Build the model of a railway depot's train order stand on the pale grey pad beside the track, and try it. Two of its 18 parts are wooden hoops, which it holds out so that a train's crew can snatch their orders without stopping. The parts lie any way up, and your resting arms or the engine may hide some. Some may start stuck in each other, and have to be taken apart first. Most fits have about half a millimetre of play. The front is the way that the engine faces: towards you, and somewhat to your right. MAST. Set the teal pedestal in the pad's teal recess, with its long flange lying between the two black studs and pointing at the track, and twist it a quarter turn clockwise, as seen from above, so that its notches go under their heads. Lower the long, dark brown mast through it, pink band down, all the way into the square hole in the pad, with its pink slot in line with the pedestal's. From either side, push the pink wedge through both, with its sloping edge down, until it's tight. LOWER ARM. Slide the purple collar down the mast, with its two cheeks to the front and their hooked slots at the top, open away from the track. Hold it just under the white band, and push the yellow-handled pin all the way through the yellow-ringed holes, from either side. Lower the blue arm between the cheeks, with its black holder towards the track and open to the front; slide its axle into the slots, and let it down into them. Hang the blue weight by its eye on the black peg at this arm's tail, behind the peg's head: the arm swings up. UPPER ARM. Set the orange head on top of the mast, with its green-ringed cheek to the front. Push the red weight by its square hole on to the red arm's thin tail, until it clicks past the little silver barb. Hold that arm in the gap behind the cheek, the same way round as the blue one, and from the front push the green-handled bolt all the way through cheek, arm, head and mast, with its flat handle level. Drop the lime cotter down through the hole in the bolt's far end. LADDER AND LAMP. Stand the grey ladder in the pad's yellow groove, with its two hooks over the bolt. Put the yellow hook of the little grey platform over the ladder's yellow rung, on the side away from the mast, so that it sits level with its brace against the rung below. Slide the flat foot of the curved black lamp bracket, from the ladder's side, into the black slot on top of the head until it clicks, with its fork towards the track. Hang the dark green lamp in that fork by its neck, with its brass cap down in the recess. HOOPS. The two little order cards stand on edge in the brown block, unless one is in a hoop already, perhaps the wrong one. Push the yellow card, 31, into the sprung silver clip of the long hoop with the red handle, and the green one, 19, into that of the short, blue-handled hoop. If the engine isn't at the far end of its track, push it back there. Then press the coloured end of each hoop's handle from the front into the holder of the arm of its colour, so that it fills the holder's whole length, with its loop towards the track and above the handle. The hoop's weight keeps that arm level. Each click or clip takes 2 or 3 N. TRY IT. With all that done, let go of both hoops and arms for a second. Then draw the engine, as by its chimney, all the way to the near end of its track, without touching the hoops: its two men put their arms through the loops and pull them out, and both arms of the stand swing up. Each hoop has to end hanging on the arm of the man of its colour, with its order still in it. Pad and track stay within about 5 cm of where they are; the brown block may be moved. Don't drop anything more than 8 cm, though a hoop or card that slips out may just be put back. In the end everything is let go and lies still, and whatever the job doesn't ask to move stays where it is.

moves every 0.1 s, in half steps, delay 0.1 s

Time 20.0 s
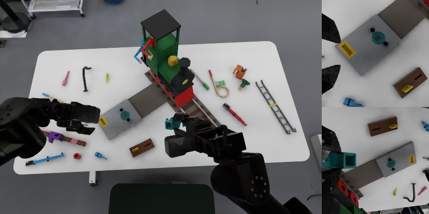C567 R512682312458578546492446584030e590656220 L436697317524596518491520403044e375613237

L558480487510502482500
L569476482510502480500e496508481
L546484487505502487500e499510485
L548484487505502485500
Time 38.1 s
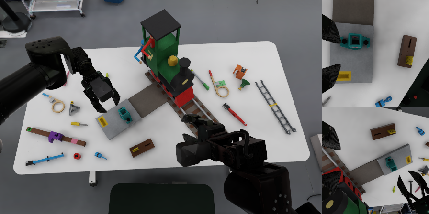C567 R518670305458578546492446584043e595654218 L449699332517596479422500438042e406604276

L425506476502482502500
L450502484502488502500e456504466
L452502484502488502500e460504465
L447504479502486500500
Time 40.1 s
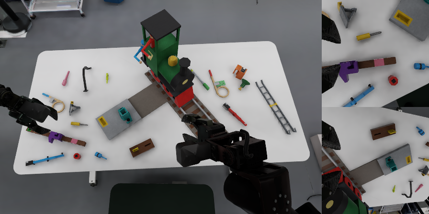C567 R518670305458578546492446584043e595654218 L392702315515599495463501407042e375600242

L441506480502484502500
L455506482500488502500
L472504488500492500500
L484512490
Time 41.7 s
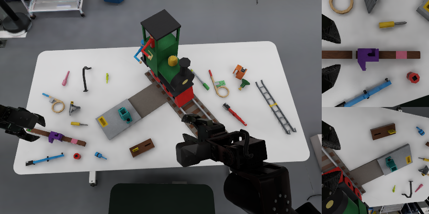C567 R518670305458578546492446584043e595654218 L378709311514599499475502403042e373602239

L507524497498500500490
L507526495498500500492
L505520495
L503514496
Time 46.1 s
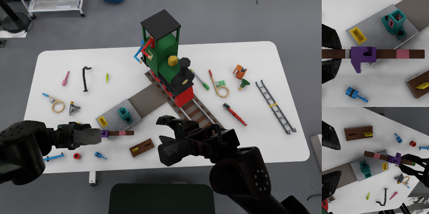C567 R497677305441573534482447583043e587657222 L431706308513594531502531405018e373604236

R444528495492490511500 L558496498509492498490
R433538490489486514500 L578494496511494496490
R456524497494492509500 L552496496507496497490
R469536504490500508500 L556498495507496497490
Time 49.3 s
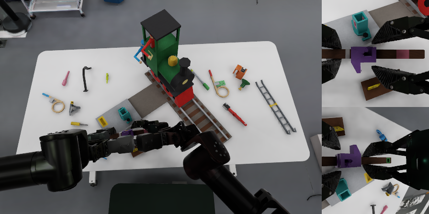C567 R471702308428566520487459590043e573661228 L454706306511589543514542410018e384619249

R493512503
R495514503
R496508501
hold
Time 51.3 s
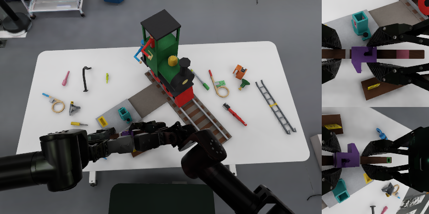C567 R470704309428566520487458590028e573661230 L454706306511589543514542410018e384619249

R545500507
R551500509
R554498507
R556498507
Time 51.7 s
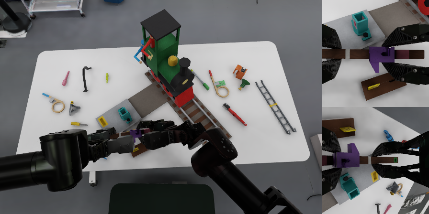C567 R478704310428566520487458590028e579659229 L454706306511589543514542410018e384619249

R556500507
R556500507
R556498507
R557498510
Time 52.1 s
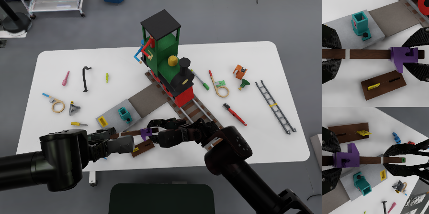C567 R488703311428566520487458590028e585657228 L454706306511589543514542410018e384619249

R555500509
R536500505
R537504508 L494500499
R538502506
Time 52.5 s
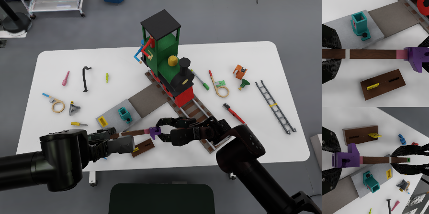C567 R496703312428566520487458590028e590655227 L454705306511589543514542410018e384619249

R536502505
R522502502
R518500502
R520500502
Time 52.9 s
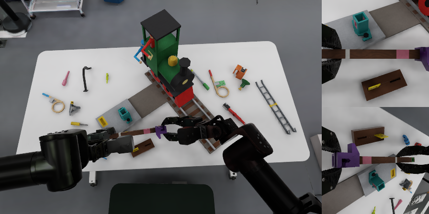C567 R501703313428566520487458590028e593654226 L454705306511589543514542410018e384618249

R522502504
R520502502
R518500502
R518500502
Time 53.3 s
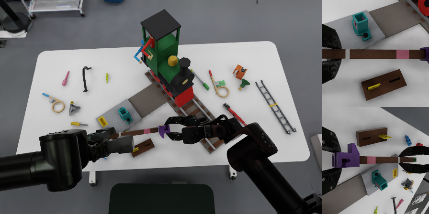C567 R505703314428566520487458590028e594653226 L454705306511589543514542410018e384618249

R514500501
R508502500
hold
hold
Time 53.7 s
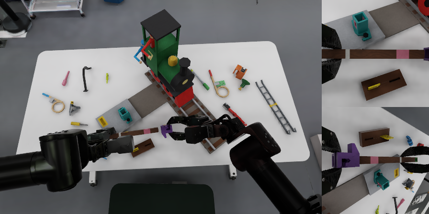C567 R506703314428566520487458590028e595652225 L454705306511589543514542410018e383617248

hold
L498472491508512491490
L495444483514522482490
L484458487511514488490
L484458487510514490490
L496442481514522482490
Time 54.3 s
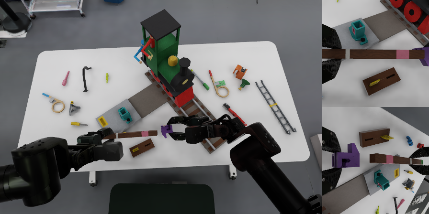C567 R507703314428567520487458590028e596652225 L454697304525584548508547412018e374608238

L489458485510514490490
R481474535509508504490 L489466492513514497490
R461450570518514510490 L507450495521524496490
R449456577522514513490 L505456497522522502490
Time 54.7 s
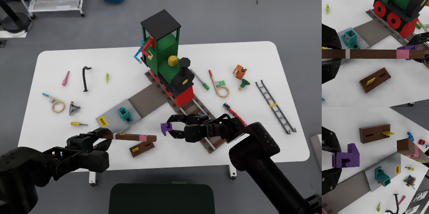C567 R505700318428565525491455589028e594653226 L454687302538577552500556417018e369600224

R453482570518514512490 L506470501519516506490
R457500561514512511490 L516476499517516506490
R458514557514510509490 L514480503519514508490
R462530555515510507490 L516484503518512510490
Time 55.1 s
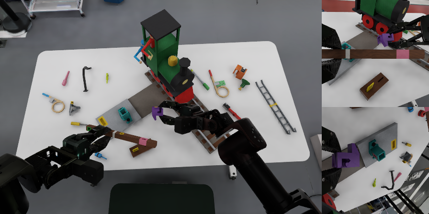C567 R497697332426554540504444582028e586656230 L456680303542570558488567427018e368597218

R461542551513510509490 L518484504518512512490
R473526531507506506490 L514492501509508506490
R488510510 L519490506514510509490
R493496503 L524484513523514515490
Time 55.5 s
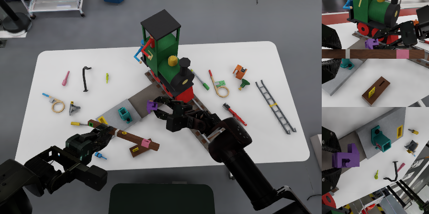C567 R492703340427548548511439578028e580658233 L458676305541566563478574437018e368599220

R496496501 L532482511527516518490
R496496501 L532486513527516520490
L534488513526514522490
L532490515526514522490
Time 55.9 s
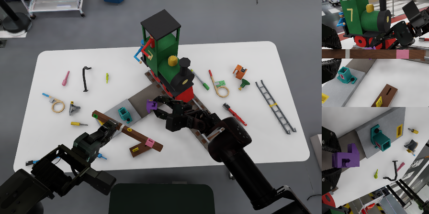C567 R492703340427548548511438578028e579658234 L463672308539558571461580455018e370604225

L534492515526514522490
L527492518526512524490
L527490518523510525490
L525488519523508525490
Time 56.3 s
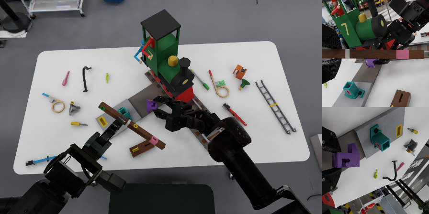C567 R491702340427548548511438578028e579658234 L469669312536551578444579475018e373611232

L524486521525506528490e525540530
L519484524523504529490e525538528
L516486522520500531490
L513482525520498531490
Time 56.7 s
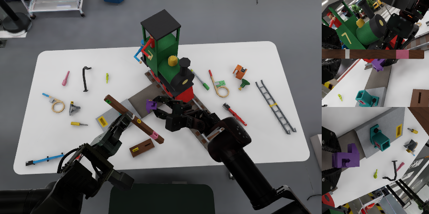C567 R491702340427548548511438578028e579658234 L472666317528544585428568488018e378618239

L511482525518494530490
L505478526518490532490
L501478523516486530490
L495478524512482529490
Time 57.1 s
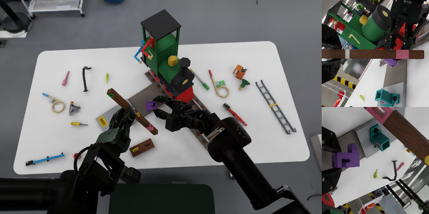C567 R491702340427548548511438578028e579658234 L472663321512539591414551490018e385624247

L491480523510480529490
L491478523509478526490
L488480520507474526490
L486478520507474524490e547534522
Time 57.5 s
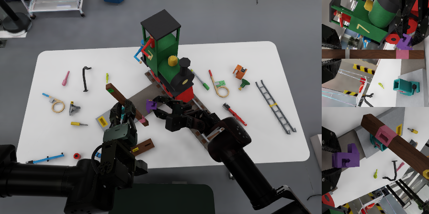C567 R491702340427548548511438578028e579658234 L468660325489534593408533477018e394629254

L484480519505474524490e543568478
L480488516503472523490
L477492514501470523490
L473494513501468523490
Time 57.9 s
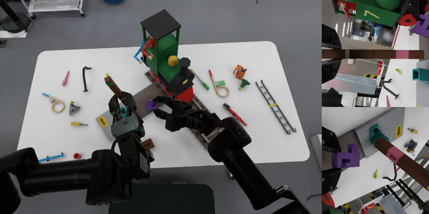C567 R491702340427548548511438578028e579658234 L465655329466525591409516462018e404641251

L471496510500468520490
L476500509500472518490
L486502507500482512490
L493510505501492506490
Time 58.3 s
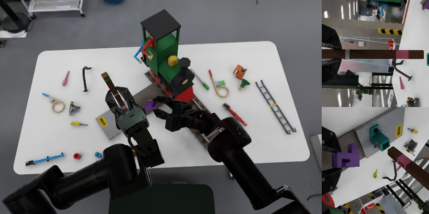C567 R491702340427548548511438578028e579658234 L460653332446517583417504445018e419656241

L496514501501496504490e529522469
L498518500499496504490e532524462
L496522497498494502490
L496518501500496502490
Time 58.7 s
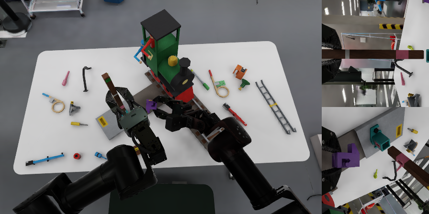C567 R491702340427548548511438578028e579658234 L459655332443515581419501442018e424659236

L498514502500496502490e526516471
L502508500e526514473
L501508496
hold
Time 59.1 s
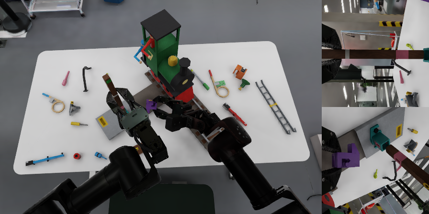C567 R491702340427548548511438578028e579658234 L459657333441515579420501440018e428661233

hold
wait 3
L502508500
L504514501500502500490
L504518499e513510474
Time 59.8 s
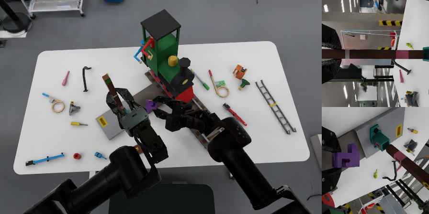C567 R491702340427548548511438578028e579658234 L459658333441515579420500440018e428662232

L500516498e519512469
L499518496
L498516500
L500514500
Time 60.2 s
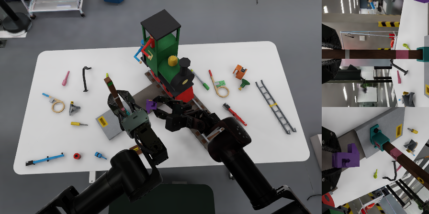C567 R491702340427548548511438578028e579658234 L459661332441515580419500441018e430663228

L500512500e511506484
L500506500e511504486
hold
hold
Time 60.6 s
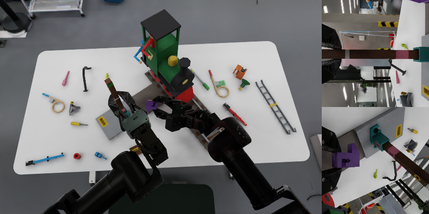C567 R491702340427548548511438578028e579658234 L459663332441515580419500441018e432664226

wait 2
L502518500
L502534500
L500528498
L500522498
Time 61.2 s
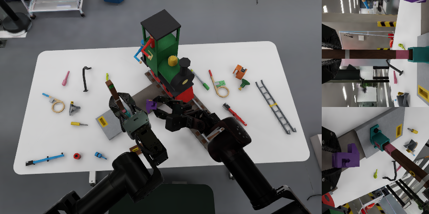C567 R491702340427548548511438578028e579658234 L459667333441515580420500441018e432664225

L500522498
L502526498
L502514500
L502512500
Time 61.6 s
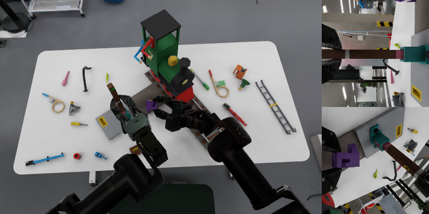C567 R491702340427548548511438578028e579658234 L459671333441515580420500441018e432664224

L500514500
L500514498
L502514498
L502516498
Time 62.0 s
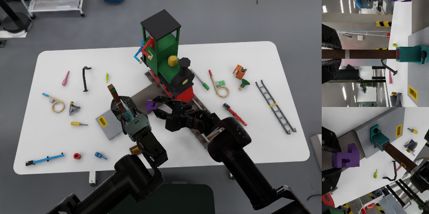C567 R491702340427548548511438578028e579658234 L459673333441515580420501441018e432664224

L502514498
L500508498
L502504498
L502504500
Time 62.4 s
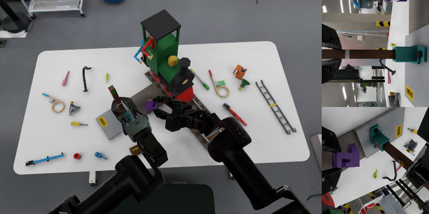C567 R491702340427548548511438578028e579658234 L459674333441515580420501441018e433664224

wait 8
L500502498500500502514
L500502498500500502514
L500502500500500500512
L498496502500500500506
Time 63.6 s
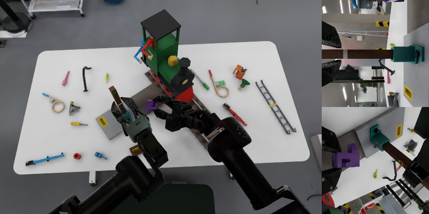C567 R491702340427548548511438578028e579658234 L459675332441515580419500441027e433664224

L498496500
L498496500
hold
hold
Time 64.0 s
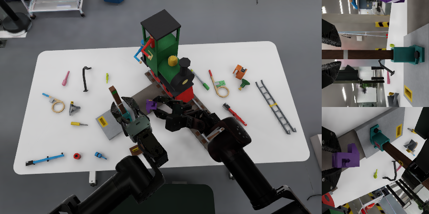C567 R491702340427548548511438578028e579658234 L459675332442515580419500441030e432664223

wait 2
L514496480
L528492463
L506502452493510505500
L473508454485518511500
L442516466483520515500
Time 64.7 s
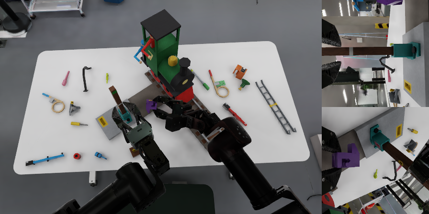C567 R491702340427548548511438578028e579658234 L460674326444515581417496444030e429664220

L433516478483520515500
L437512487485516513500
L439512488485516513500e425466468
L437514487483518513500e419456469
